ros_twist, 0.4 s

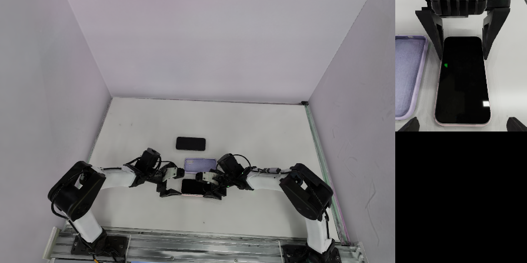R 252 0 16, -2 69 -72, -100 1 3, 75. L 252 116 53, 1 -81 -59, -100 -2 0, 89. Camera -117 17 992, 56 3 -83, 5 -100 0

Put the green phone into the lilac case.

right_twist: {linear: {x: 0.003, y: -0.006, z: 0.000}, angular: {x: -0.02, y: 0.00, z: -0.02}}
right_gripper: {position: 0.034}
left_twist: {linear: {x: -0.002, y: -0.006, z: -0.003}, angular: {x: 0.00, y: 0.00, z: 0.00}}
left_gripper: {position: 0.090}
